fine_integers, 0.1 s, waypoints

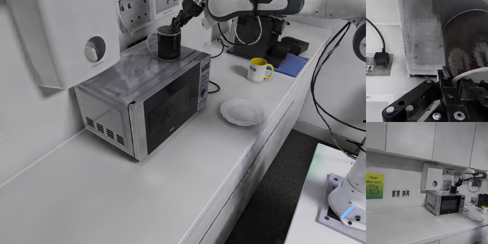R 777 -25 338, 59 0 -81, 1 100 0, 10. Camera 230 820 745, 39 -66 -65, -85 -52 2
77654,-2470,33783,136,25116,10,1004

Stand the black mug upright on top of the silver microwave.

77664,-2591,33490,173,25196,-37,3605
